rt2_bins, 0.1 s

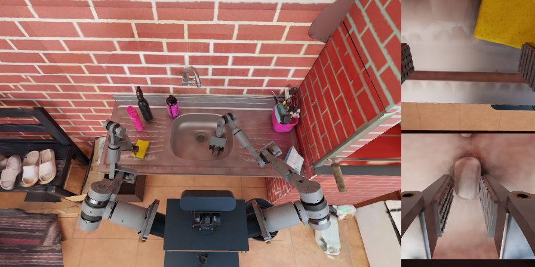R 459 -83 -95, -11 3 -99, -17 -98 -1, 24. L 370 435 58, -1 -1 -100, 2 -100 1, 81. Camera -137 24 1246, 48 0 -88, 1 -100 1

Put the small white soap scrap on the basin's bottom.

0 128 128 128 128 128 127 138 128 128 128 128 128 128 0
